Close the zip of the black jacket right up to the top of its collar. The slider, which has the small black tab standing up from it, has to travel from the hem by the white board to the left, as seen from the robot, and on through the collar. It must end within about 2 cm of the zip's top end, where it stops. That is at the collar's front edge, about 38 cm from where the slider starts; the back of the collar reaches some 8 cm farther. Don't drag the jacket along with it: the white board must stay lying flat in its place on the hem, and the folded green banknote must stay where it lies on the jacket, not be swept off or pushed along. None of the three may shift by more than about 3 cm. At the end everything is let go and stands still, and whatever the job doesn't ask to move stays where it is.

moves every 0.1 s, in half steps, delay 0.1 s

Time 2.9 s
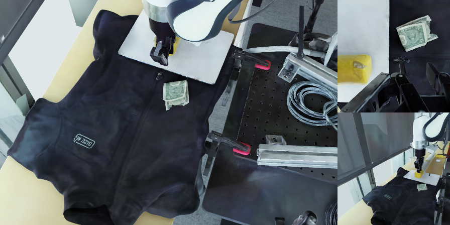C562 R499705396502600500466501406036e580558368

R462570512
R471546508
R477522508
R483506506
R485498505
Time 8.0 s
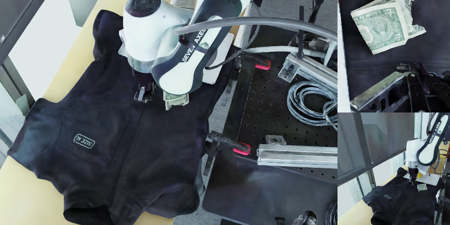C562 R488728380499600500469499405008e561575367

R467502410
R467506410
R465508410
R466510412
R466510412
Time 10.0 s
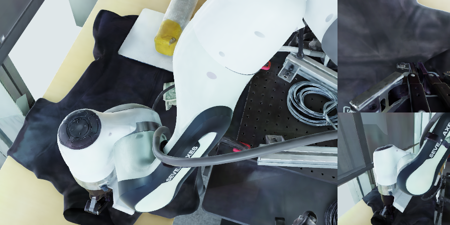C562 R465727314499600498470498405008e554586338

R493514481505504496491
R497512491505506496491
R499512498505506496491
R501512502505504496491
R501512504505504496491
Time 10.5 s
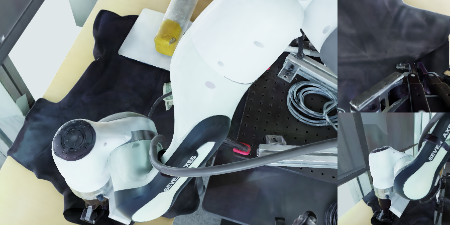C562 R464727311499600498470498405008e553588336

R501510504505504496491
R501510504504504499491
R501508504
R501506504
R501502504
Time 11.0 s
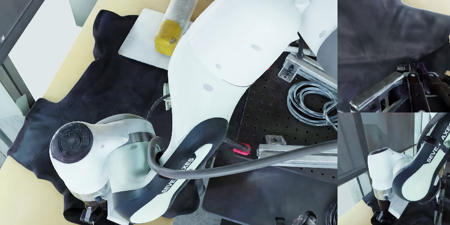C562 R464728311500600499468499405008e552589336

R501500504
R501498504
R501498504
R501498504
R501498504
R501498504
R501498504
R501498504
R501498504
R501498504500500500514
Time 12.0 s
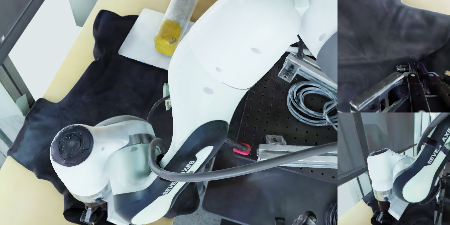C562 R464729311500600500467500405008e552589335

R501496504500500500512
R501484504500500500511
R502474499
R503440497
R505410496
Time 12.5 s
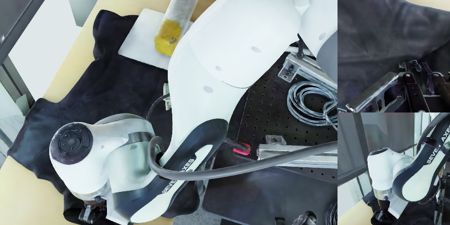C562 R463727312499600500467500406019e554587336

R509386497499500498517
R514374497499500498517
R520396497499498498513
R523422498499498496505
R525456497
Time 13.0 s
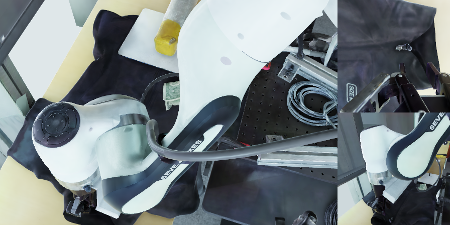C562 R461708312499600501467500406036e558580337

R522482496
R518494496
R515498495
R512496493
R512496493
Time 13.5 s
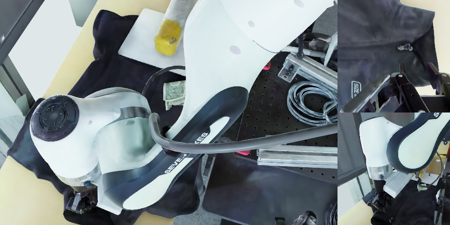C562 R463707312500600501467501406036e560577338

R511494494
R510494492
R506494494
R505496496
hold
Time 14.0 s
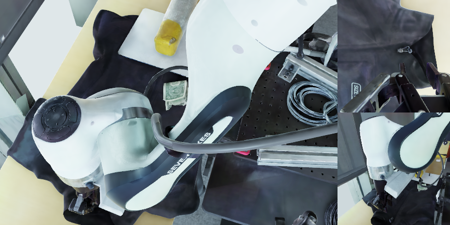C562 R464706311500600501468501405036e560576338

hold
hold
hold
hold
hold
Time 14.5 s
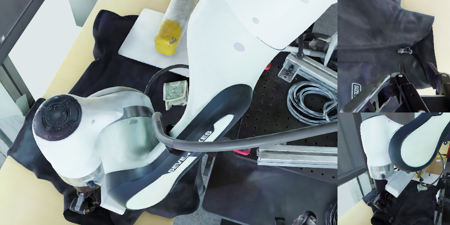C562 R464706312500600500468501405036e561576338

hold
R499500496
hold
hold
hold
hold
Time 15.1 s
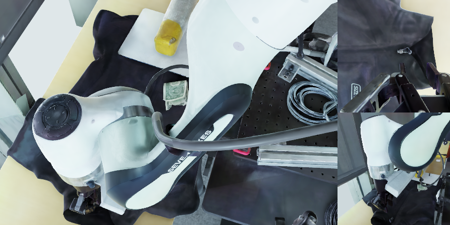C562 R464706311501600500468500405036e561576338

hold
hold
hold
hold
hold
